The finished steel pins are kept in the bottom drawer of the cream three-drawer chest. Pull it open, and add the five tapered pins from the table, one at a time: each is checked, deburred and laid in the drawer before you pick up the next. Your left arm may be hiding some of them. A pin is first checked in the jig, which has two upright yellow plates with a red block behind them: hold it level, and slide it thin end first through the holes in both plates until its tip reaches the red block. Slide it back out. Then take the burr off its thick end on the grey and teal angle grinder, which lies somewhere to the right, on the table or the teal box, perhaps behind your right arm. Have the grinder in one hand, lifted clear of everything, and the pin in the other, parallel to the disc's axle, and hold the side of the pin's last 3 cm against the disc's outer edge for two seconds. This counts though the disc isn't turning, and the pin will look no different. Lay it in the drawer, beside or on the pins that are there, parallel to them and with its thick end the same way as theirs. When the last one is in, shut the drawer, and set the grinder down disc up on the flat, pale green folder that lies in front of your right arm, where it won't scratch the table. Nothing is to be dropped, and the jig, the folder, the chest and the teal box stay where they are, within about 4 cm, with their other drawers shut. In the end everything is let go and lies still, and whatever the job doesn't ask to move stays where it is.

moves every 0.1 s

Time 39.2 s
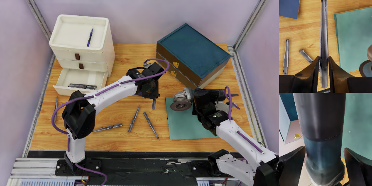C560 R568710368527557578501580441071 L518712369528586542596475488014

R496484511509500504490 L512507494493494504490
R496484511509501504490 L508508492493495505490
R496484511509501504490 L510508494494496505490
R495484511508500504490 L510508493495496505490
R496485511508501504490 L506510490495497506490
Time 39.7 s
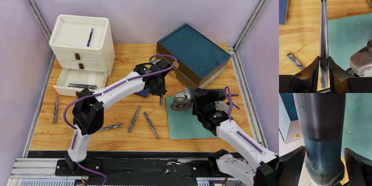C560 R568710368527557578501581441071 L525710372528586542596472493014

R496485512508501504490 L502510489495497506490
R495485511508500504490 L501510490495497506490
R496485511508501503490 L500510490495497506490
R496485511508500503490 L501510491495498506490
R495485511508500503490 L502510490495498506490
